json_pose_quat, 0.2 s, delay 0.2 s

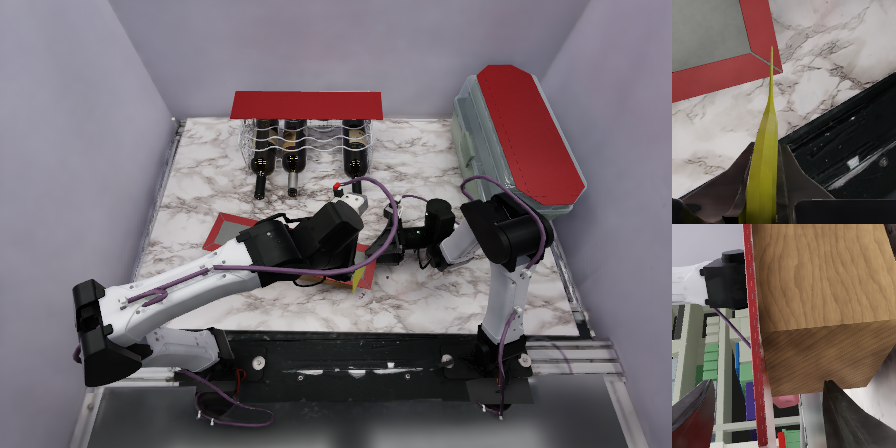R 245 -48 66, -4 100 -9, -2 -9 -100, 49. L 158 10 204, 41 -49 -77, -43 -85 31, 7. Camera -110 43 852, 49 -1 -87, -1 -100 0
{"right": {"position": [0.245, -0.048, 0.066], "rotation": [0.675, -0.738, -0.005, 0.019], "gripper": 0.049}, "left": {"position": [0.158, 0.010, 0.204], "rotation": [0.215, 0.925, -0.174, 0.261], "gripper": 0.007}}

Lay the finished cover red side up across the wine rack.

{"right": {"position": [0.240, -0.054, 0.069], "rotation": [0.674, -0.739, 0.001, 0.014], "gripper": 0.050}, "left": {"position": [0.158, 0.011, 0.204], "gripper": 0.000}}
